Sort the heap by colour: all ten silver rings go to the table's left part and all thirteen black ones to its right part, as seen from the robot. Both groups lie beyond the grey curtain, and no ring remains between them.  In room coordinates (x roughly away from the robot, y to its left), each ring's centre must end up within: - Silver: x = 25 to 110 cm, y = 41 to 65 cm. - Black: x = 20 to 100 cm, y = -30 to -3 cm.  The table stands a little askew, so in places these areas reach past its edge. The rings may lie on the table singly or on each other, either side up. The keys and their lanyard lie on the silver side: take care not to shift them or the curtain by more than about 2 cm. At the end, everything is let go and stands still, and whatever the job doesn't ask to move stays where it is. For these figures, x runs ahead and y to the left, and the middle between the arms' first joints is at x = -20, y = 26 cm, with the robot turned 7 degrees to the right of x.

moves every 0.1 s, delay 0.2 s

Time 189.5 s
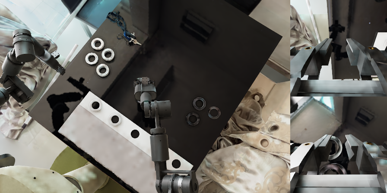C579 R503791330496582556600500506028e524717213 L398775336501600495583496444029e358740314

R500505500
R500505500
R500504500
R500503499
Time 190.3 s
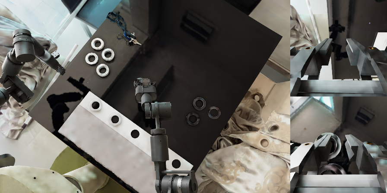C579 R504795330497583556600500506028e524718212 L398775336501600495583496444029e358740314

R500502500
R500502500
R500502500
R500503500
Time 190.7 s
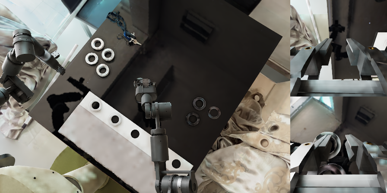C579 R504796330497583556600500506028e524719212 L398775336501600495583496444029e358740314

R500503500
R500502500
R500502501
R500502501
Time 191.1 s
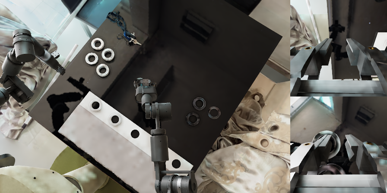C579 R504797329497583556600500506028e523719212 L398775336501600495583496444029e358740314

R500502500
hold
hold
hold
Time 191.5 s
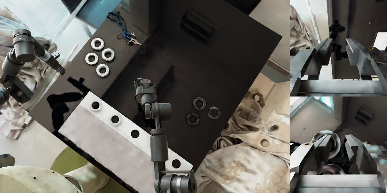C579 R504798330497583556600500506028e523719212 L398775336501600495583496444029e358740314

hold
R500500500500500500495
R500501500500500500495
R500500500500500501495
R500500500500500500495
R500501500500501500495
R500500500500500500495
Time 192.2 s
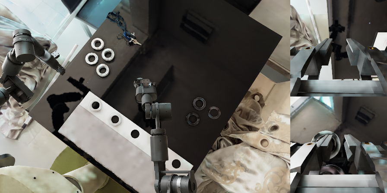C579 R504798330497582556600500506024e523719212 L398775336501600495583496444029e358740314

R500500500500500500495
R498502499500500501495
R500500499500500500495
R500500499500500500495
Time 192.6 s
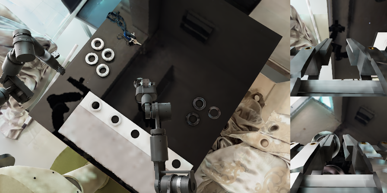C579 R504798330497582557600500505017e523719212 L398775336501600495583496444029e358740314

R500500500500500500495
R500500500500500500495
R500500500500500500495
R500500500500500500495
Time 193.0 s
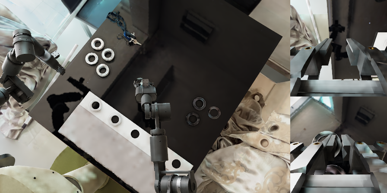C579 R504798330497582557600500505011e523720212 L398775336501600495583496444029e358740314

R500494500500500500495
R500488500500499500495
R500489500500499500495
R501495500500500500508
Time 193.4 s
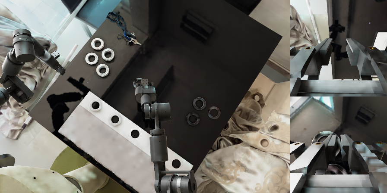C579 R503797330496582556600500506009e523719212 L398775336501600495583496444029e358740314

hold
hold
hold
R505499500e502498500
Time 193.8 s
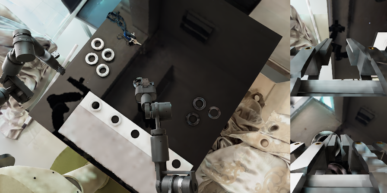C579 R503795330496582557600500506009e524719212 L398775336501600495583496444029e358740314

R518497500501503499500e511495498
R537496499502505498500e523491495
R554495495502507497500e534487491
R568495490502509498500e542483487
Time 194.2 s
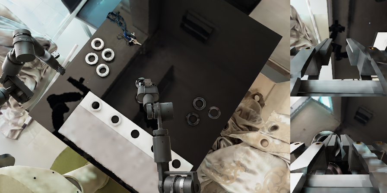C579 R508794329498582557600500503009e528717211 L398775336501600495583496444029e358740314

R577496483501511498500e546479482
R585498474500513499500e548475478
R587498466500514500500e547472474
R587499459499515501500e544471472
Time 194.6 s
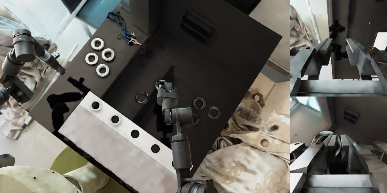C579 R533793325507581558600498490009e543711207 L398775336501600495583496444029e358740314

R579500457498515501500e536473472
R567500459499514502500e529477475
R550499466499511502500e521481479
R531499478499507501500e512489487
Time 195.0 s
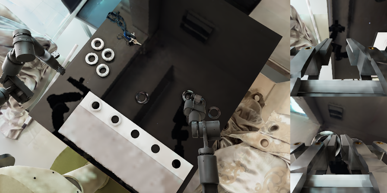C579 R571793308520582554594499467009e562699196 L398775336501600495583496444029e358740314

R512499492e505496495
R502500499500500500508
hold
hold
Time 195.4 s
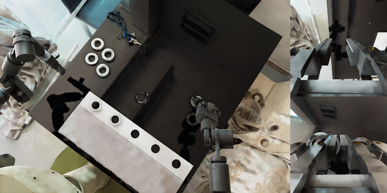C579 R583792300523583551591500458007e567695190 L398775336501600495583496444029e358740314

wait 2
R495500503500498499500e499502502
R480500510498494499500e493506507
R460501518496488498500e486513515
R442502523495483497500e478518520
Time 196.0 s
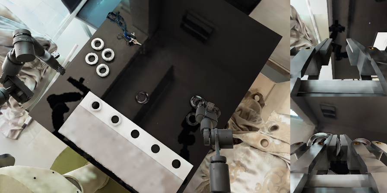C579 R581792301523583551592499461006e566696191 L398775336501600495583496444029e358740314

R429503524494480498500e472521524
R421502521493479499500e466523525
R417502515493478500500e463524524
R417502509493478501500e461523522
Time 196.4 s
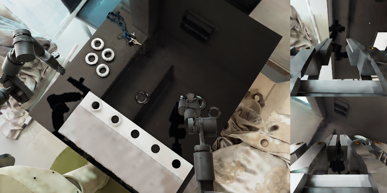C579 R556792310512586549599493488006e556703200 L398775336501600495583496444029e358740314

R421502502492479502500e460520520
R429501496492481503500e463516517
R440501492494484504500e469513512
R455501492496488504500e477510507
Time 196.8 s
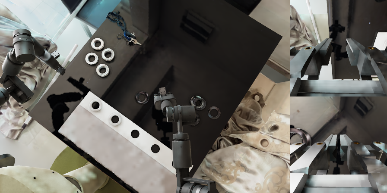C579 R522793313497591541598494521006e541711208 L398775336501600495583496444029e358740314

R473501494497493503500e485505505
R489500498498497501500e493501503
hold
hold
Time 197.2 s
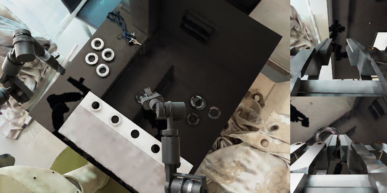C579 R507793310487593535593499536006e532715211 L398775336501600495583496444029e358740314

hold
hold
R499502501500500500524
R498503503500500500524
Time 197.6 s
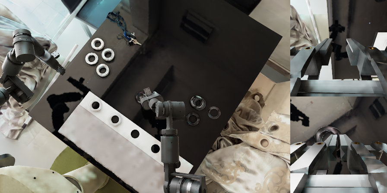C579 R506793310487593534593500536006e531715212 L398775336501600495583496444029e358740314

R497503503500500500519
R497502504500500500505
R498502503
R498501503
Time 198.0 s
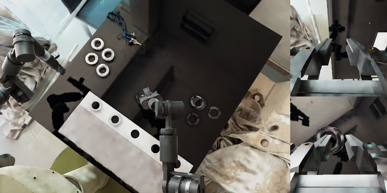C579 R505795310487593533593500536028e529715212 L398775336501600495583496444029e358740314

R498502503
R498502503
R498501502
R499501501
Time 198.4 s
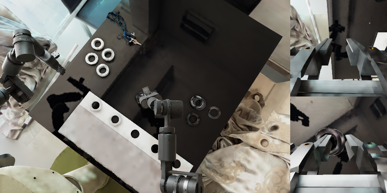C579 R504796312487593533593500536028e528714213 L398775336501600495583496444029e358740314

R500502501
R500503500
R500502500
R500502500
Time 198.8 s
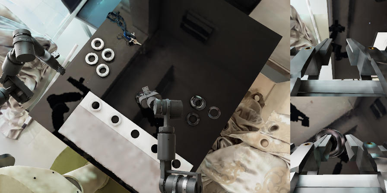C579 R504796312487593533593500536028e527713214 L398775336501600495583496444029e358740314

R500502501
R500503501
R499503500
R500502500
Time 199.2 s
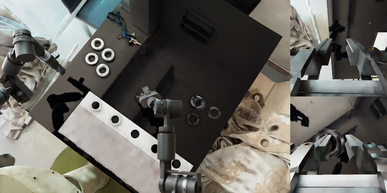C579 R505797312487593533593500536028e527714214 L398775336501600495583496444029e358740314

R500502500
hold
hold
hold
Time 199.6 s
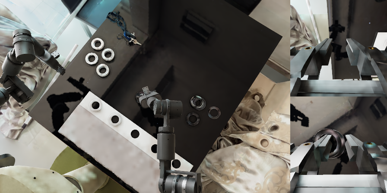C579 R504798312487593533593500536028e526714214 L398775336501600495583496444029e358740314

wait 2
R500500500500500501495
R500500500500501501495
R500500500500501500495
R500500500500500500495
R500500500500500500495
R500500500500500500495
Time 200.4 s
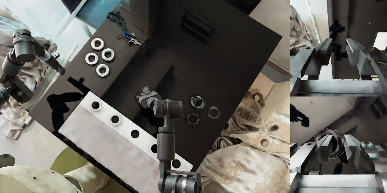C579 R504798312487593533593500536023e526714214 L398775336501600495583496444029e358740314

R500500500500500500495
R500500500500500500495
R500500500500500500495
R500500500500500500495
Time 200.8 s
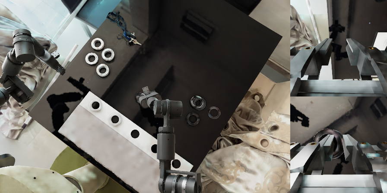C579 R504798312487593533593500536017e526714214 L398775336501600495583496444029e358740314

R500500500500500500495
R500500500500500500495
R500500500500500500495
R500500500500500500495
